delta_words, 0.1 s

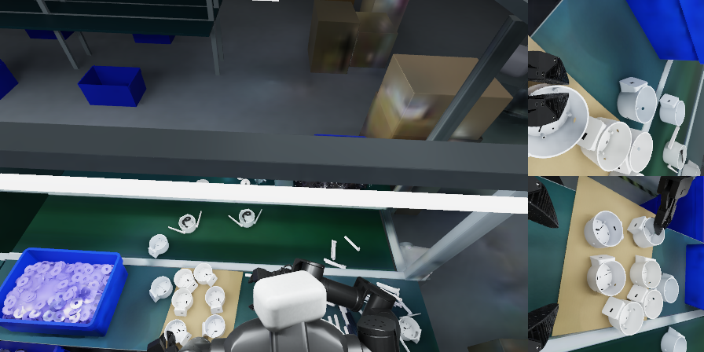R -41 1217 341, -66 75 -5, -5 2 100, 92. L -383 1322 211, -35 62 70, 88 -5 48, 9. Camera 1383, 2 77 63, 100 -2 0

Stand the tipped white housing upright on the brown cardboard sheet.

R right 0 tipaway 0 L down 2 away 1 tipnear 1 tipright 2 close 9
